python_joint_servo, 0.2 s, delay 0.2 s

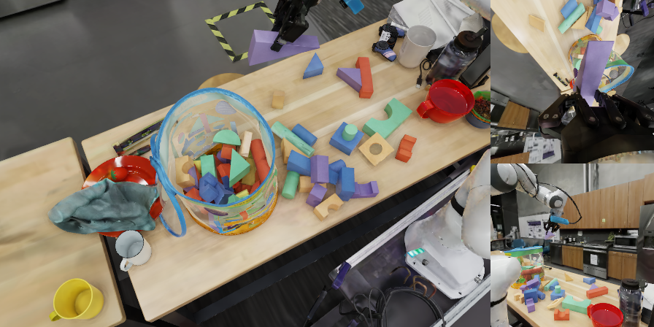R joints 26 -7 -20 -108 30 107 -62, 545 169 409, 6 51 -86, -87 44 21, 35. Camera 83 585 1030, 36 -26 -89, -59 -81 0
arm.servo_j([0.459, -0.116, -0.350, -1.878, 0.519, 1.866, -1.076])
arm.gripper.move(0.035)

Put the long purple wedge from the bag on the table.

arm.servo_j([0.356, -0.004, -0.489, -1.898, 0.571, 1.782, -1.504])
arm.gripper.move(0.000)
